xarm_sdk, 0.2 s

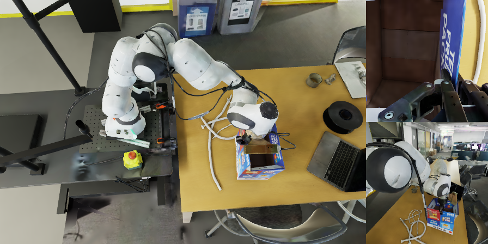R 578 -197 253, 0 -1 -100, -100 3 0, 10. Camera 259 -599 1319, 2 45 -89, 100 -4 -1
arm.set_servo_cartesian([578.1, -196.5, 252.7, 179.7, -0.3, -91.5])
arm.set_gripper_position(93)

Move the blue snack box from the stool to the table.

arm.set_servo_cartesian([559.5, -152.7, 265.7, 179.8, -0.1, -97.8])
arm.set_gripper_position(3)
